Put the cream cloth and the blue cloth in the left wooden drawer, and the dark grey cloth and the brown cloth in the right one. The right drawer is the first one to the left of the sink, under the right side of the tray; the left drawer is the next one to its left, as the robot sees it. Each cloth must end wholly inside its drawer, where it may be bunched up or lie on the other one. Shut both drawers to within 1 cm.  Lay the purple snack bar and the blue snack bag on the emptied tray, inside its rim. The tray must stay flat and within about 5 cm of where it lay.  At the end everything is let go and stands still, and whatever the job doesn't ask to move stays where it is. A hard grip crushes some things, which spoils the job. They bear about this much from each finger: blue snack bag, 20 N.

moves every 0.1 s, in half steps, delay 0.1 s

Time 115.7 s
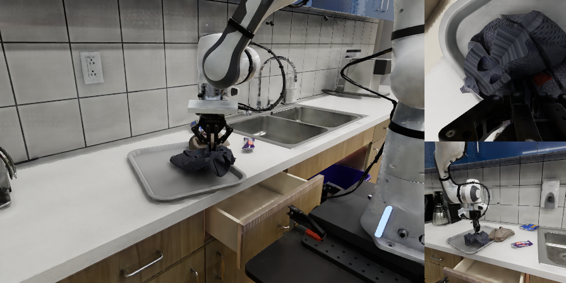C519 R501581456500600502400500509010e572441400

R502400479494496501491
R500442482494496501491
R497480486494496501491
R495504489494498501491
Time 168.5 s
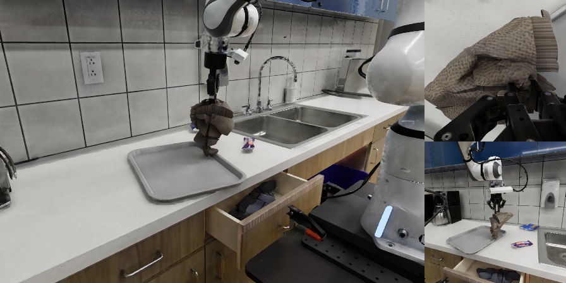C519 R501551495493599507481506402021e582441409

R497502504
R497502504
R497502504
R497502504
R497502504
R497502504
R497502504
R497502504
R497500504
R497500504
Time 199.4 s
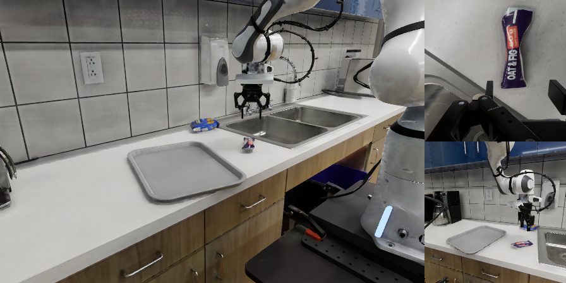C519 R541573524502600502401501516067e581452425

R490498494493500504500
R490498494493498504500
R494498496495498503500
hold
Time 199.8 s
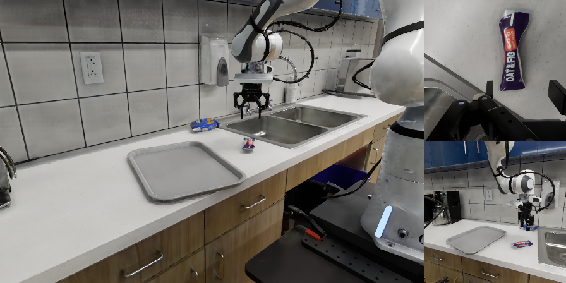C519 R540573524501600500402501518067e580452426

hold
hold
hold
hold
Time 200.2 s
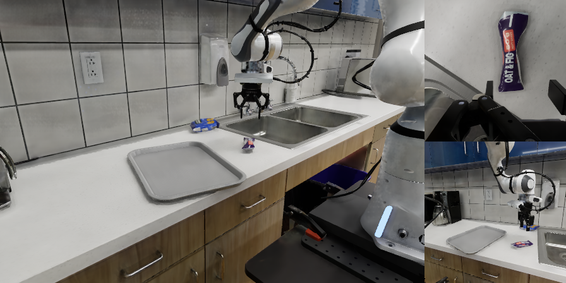C519 R540573524500600499401500517067e580452426

hold
R500528491
R499558485
R497578481503500501500
R498592483
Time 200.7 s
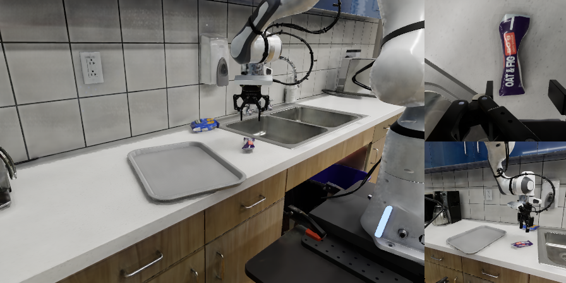C519 R540576522500600498401501516067e579454427

R497590486
R499578489
R499552494
R499540498
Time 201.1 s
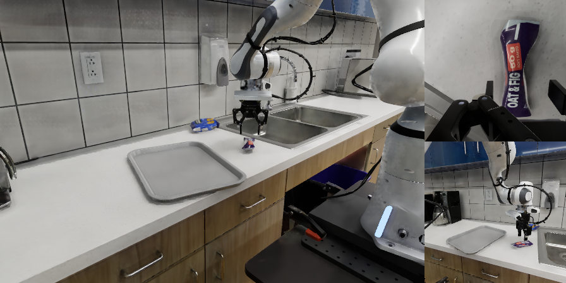C519 R540589520500600497401501516067e578458431

R499532498
R500530500
R500526500
R500524500
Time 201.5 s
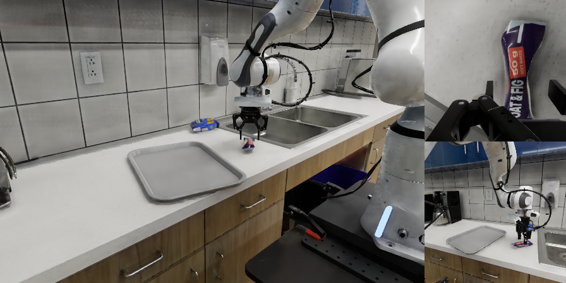C519 R540594520500600497401501516067e577460433

R498522501
R498520501
R498520501
R498520501
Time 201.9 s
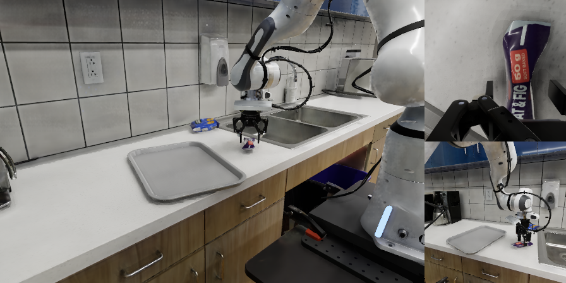C519 R540597520500600497401501516067e576461434

R496516502
R496510502
R497506504
R497502504
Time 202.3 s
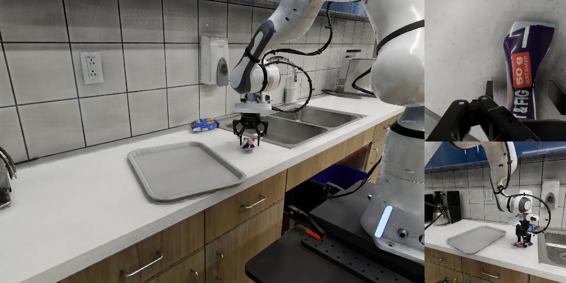C519 R540600520500600497401501516067e576462435

R497502504
hold
hold
R502502495
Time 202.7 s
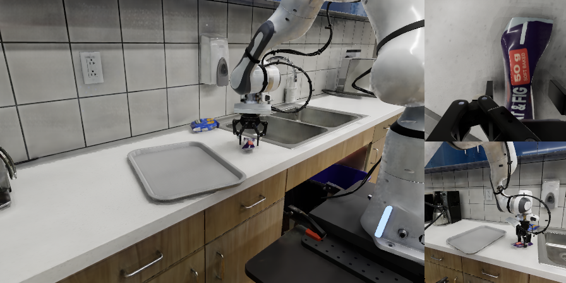C519 R539600521500600499401500516067e576463435

R502500495
R501498497
R501496497
R502494499
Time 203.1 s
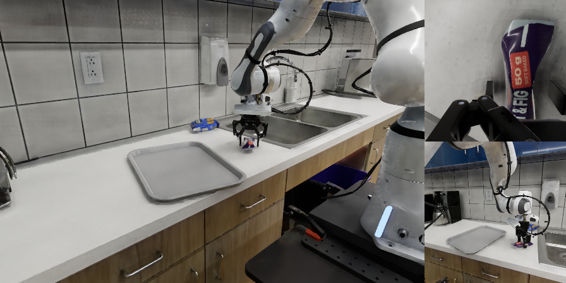C519 R540601520499600500401499516067e576463435

R502494499
R502494499
R502494499
R502494499
R502496499
R501498497
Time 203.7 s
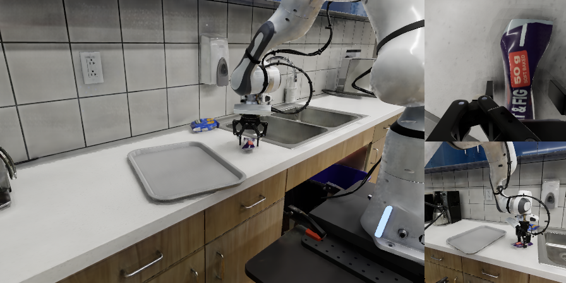C519 R539600520499600500401499517067e576462435

hold
hold
hold
hold
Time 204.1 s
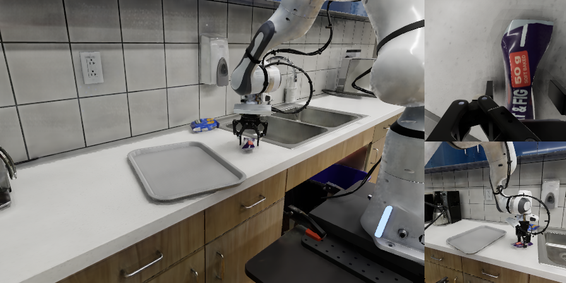C519 R540600520500600500401500517067e576462434

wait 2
R500500500500500500460
R500500500500500500460
R500500500500500500460
R500500500500500500460
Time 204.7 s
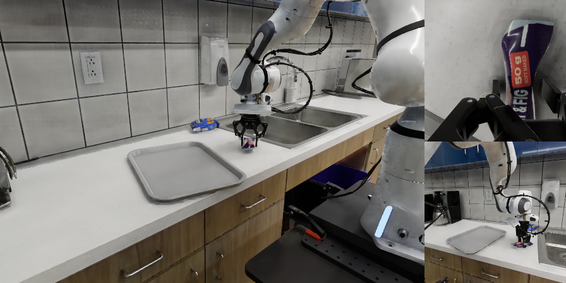C519 R540600520500600500401500517049e576462434

R500500500500500500460
R500500500500500500461
R500500500500500500461
R500500500500500500461
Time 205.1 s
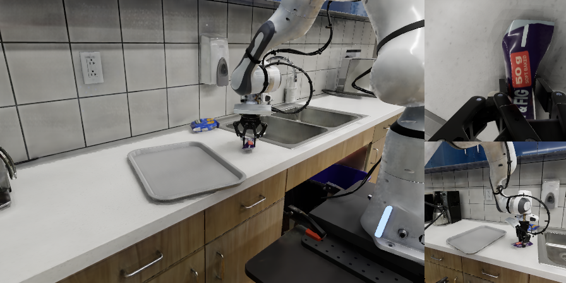C519 R540600520500600500401500517039e576462434

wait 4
R500476500
R500454500
R501418497
R502392495
R504412494
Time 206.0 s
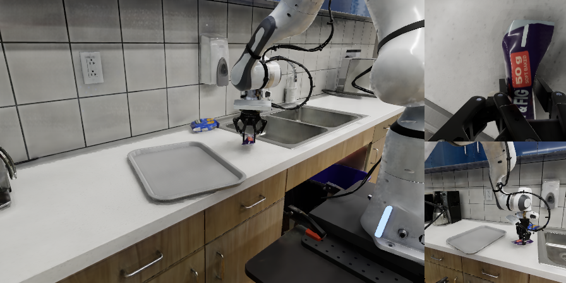C519 R539594521500600501401499517039e577460432

R503444492
R503478489
R503500492
R501508493
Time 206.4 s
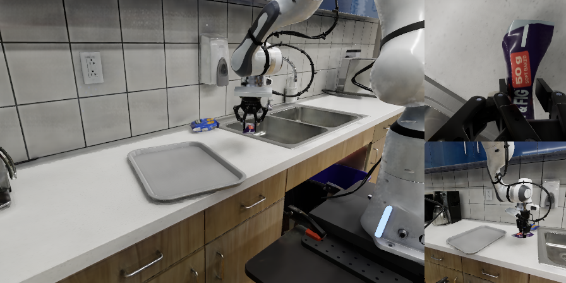C519 R540584521500600501401499517039e579455428

R499504498
hold
R497500504
R496500505
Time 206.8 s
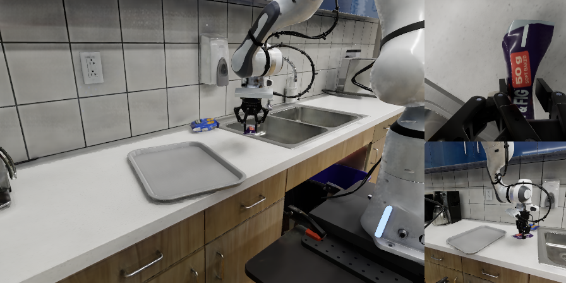C519 R540585519500600500401500517039e579455428

R496500505
R496500506
R496500506
R496500505
R497500504
R497502504
R499504503
R499504503
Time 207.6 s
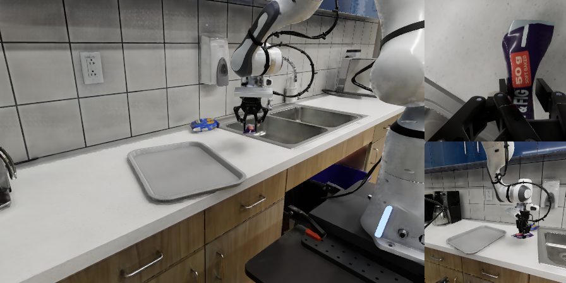C519 R540585520500600500401500517039e579455428

hold
hold
hold
hold
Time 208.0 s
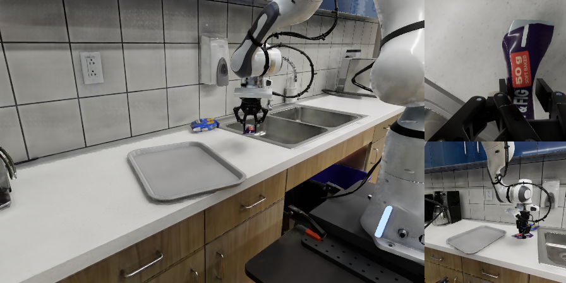C519 R540585520500600500401500517039e578455428

hold
R481496476
R462494452498502501490
R446490431500504500490
R441486416500506500490
R444480408
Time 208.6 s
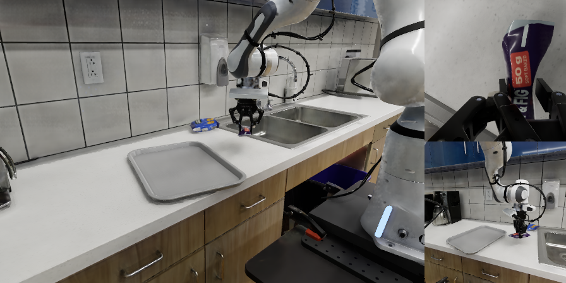C519 R535586517499600499402500517039e577455428

R448476408502506499490
R451476408504506500490
R453478409504506500490
R454480411504506500490
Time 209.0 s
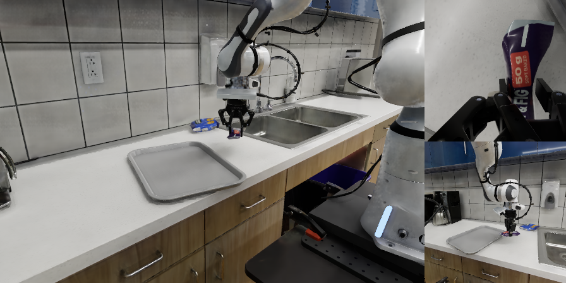C519 R523584504500600497402501520039e574452422

R455482413505506502490
R454484416507506501490
R454486416507506501490
R454488416507506501490
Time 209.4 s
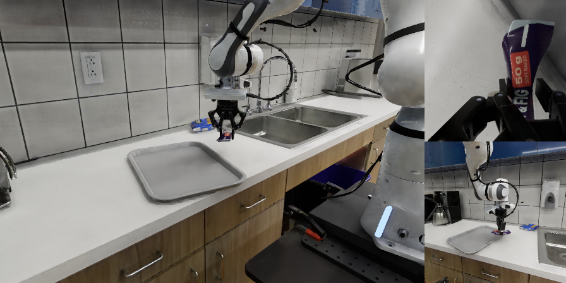C519 R513583492500600497403501523039e572449417

R453490416507506501490
R455492417507506501490
R454494420507506501490
R455496422507504501490
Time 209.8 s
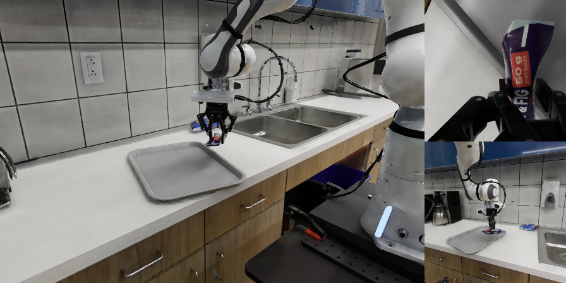C519 R504583480500600497404501526039e570447412

R455498422507504501490
R455500422505506502490
R455500422505506502490
R454502423505506502490
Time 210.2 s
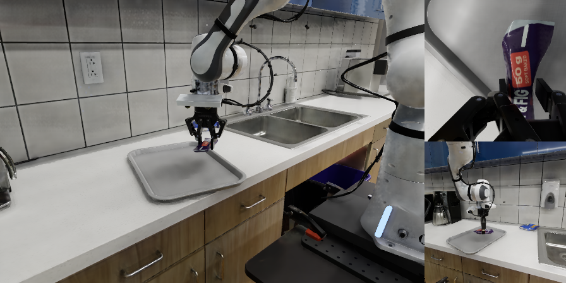C519 R495584468501600497404501529039e567447409

R453504425507506501490
R453506425507504501490
R451508426505504502490
R454524432506504504490
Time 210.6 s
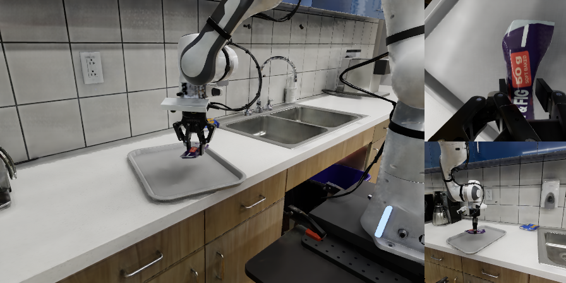C519 R487584458501600497405502532039e564447406

R459536442506504504490
R466544452505504502490
R477540469
R485540483
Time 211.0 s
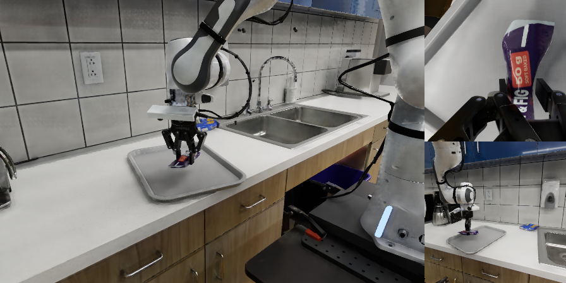C519 R479588446501600498406502534039e560449404

R491536496
R493534504
R493532504
R494524505
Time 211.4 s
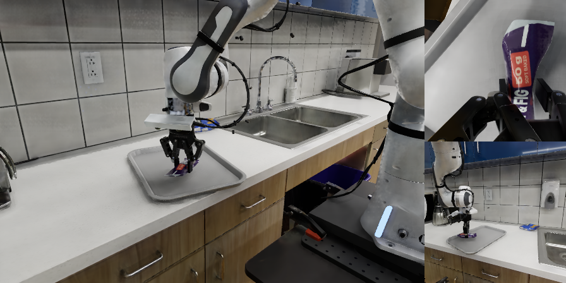C519 R478592444501600498406502535039e557451405

R494520505
R494520505505500504490
R495520507506500504490
R496522506
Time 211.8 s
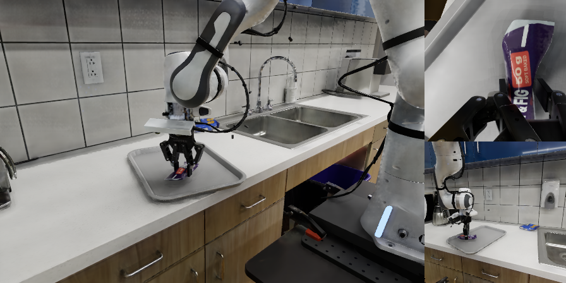C519 R478596444501600497406502535039e556452406

R498520505
R498514505
R497508508
R497504508
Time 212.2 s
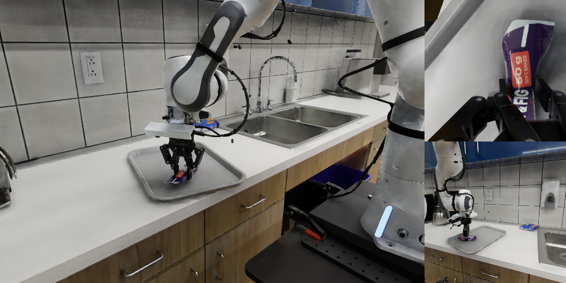C519 R478598444501600498406502535039e555453407

R497502508
R498502505
R501502502
R503502501
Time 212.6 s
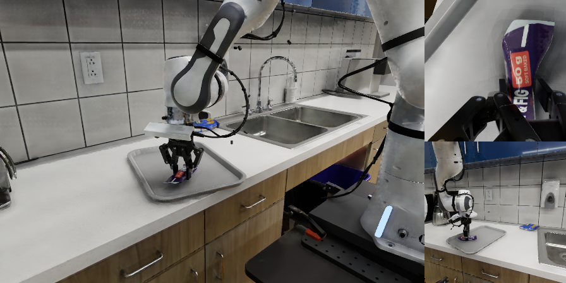C519 R477598445500600500406500535039e554454407

R504502500
R506500499
R506500499
R504500498
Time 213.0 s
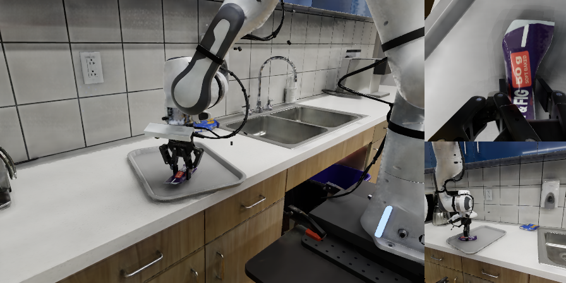C519 R477599445500600500406500535039e554454407

hold
hold
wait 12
R502488499498500501524
R502480499498500501524
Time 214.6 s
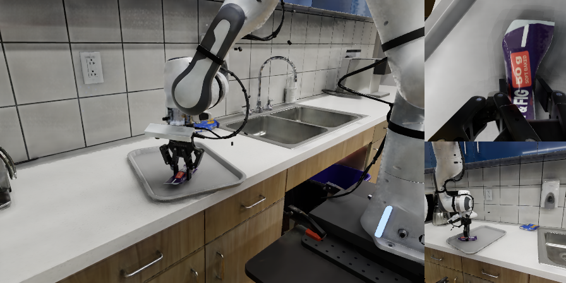C519 R477599445500600500406500535039e554454407

R502468499498500501524
R503462496497500499516
R507442496496500497507
R510426497
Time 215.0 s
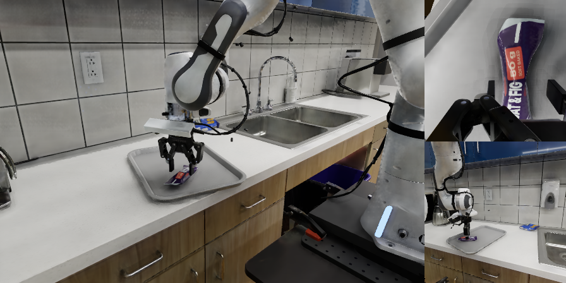C519 R476595446498600502406498535063e556452405

R514412518498508501500
R519404537498516505500
R525424557498528510500
R529446570499534512500
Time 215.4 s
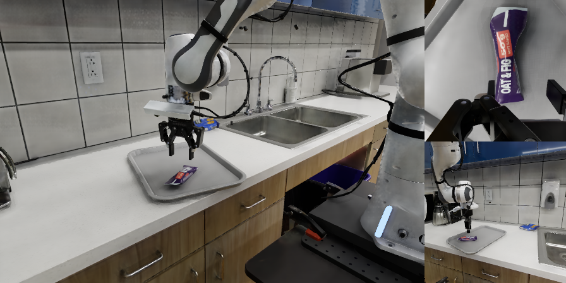C519 R477582451496600504408495538063e561447403

R528470562498532510500
R523484567501534511500
R518488570503536514500
R514490567503534514500
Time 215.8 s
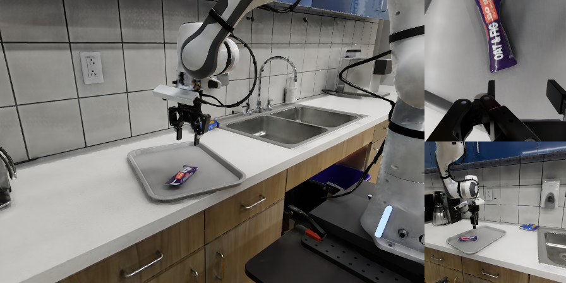C519 R481576462492599507416489552063e566444403

R515488573502536517500
R516486579502536517500
R513488574504534516500
R513486579504534516500
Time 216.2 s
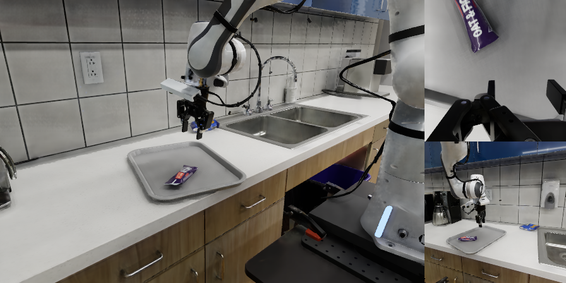C519 R484573474486598512427481565063e568444404

R513486581504536516500
R510488576501534515500
R509490583504536516500
R505490589504536516500
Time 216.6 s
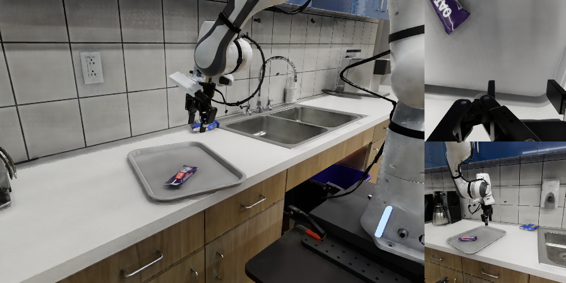C519 R487570486481596519440473576063e569444406

R503494584504534516500
R499500590504536516500
R497506598505538518500
R494510593504534516500
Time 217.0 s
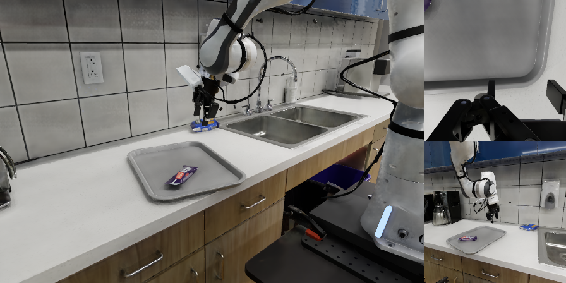C519 R490567497477594526457466584063e570445408

R492516598501534520500
R492518603501536524500
R490520586501530520500
R487524588499530525500
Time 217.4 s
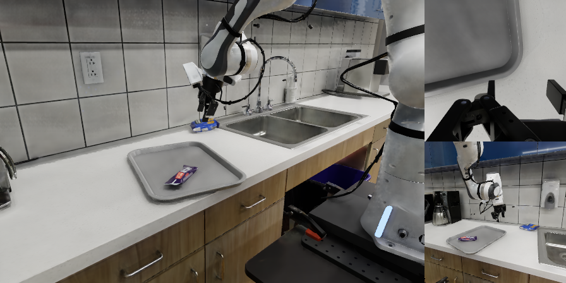C519 R492566510473591533475461588063e568448412

R481526591500532531500
R480530600500536538500
R482534608500536540500
R482540613501536542500
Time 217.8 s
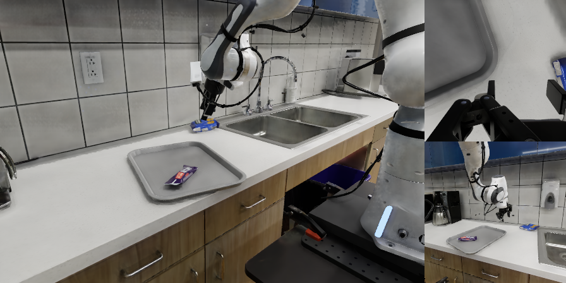C519 R492567521466586539496457590063e568452419

R480542614501536542500
R478546615501536542500
R476546616501536542500
R477546617502536544500
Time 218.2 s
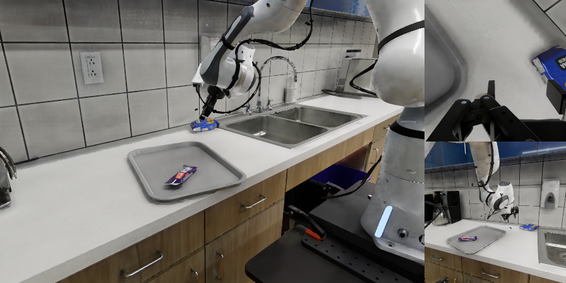C519 R492570535458577548522457588063e571461430

R478546619500538545500
R482540592499528534500
R487538588499528532500
R486534582499528532500
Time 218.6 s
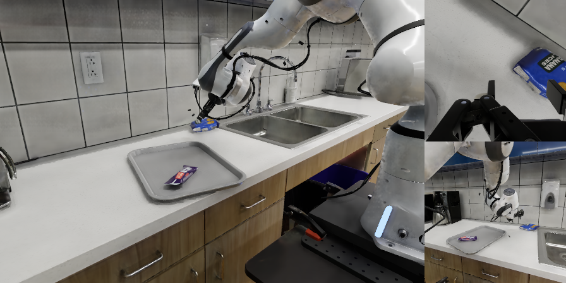C519 R490574548453569555541461583063e574472441

R486530577499528532500
R489530562499522525500
R493530557498520521500
R495528552497518520500
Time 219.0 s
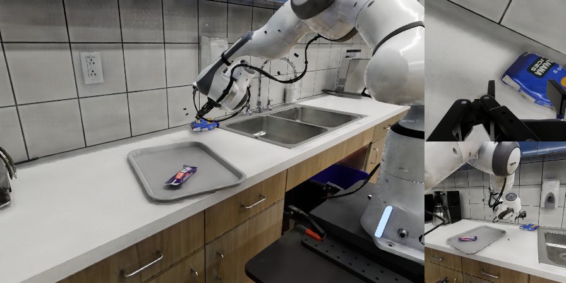C519 R489575556451563561553466578063e575481446

R495526547498518519500
R496526545498516517500
R499528541498516517500
R500528538498514514500
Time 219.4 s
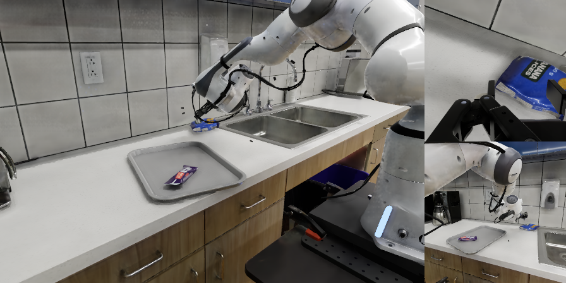C519 R488576560451559564559469574063e575486449

R501528538498514514500
R501528538498514514500
R502526530497512513500
R501524524498510510500
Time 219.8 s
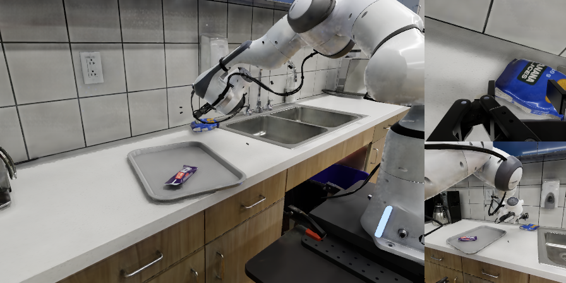C519 R488577563451557566563471572063e575490450

R503524519497508508500
R502522517496506506500
R503522514496506506500
R503522514498506505500
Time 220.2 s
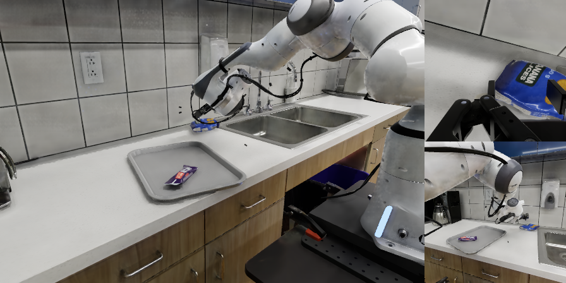C519 R488577564451556567565473571063e574492450

R504522512497504504500
R502516508
R501508506
hold
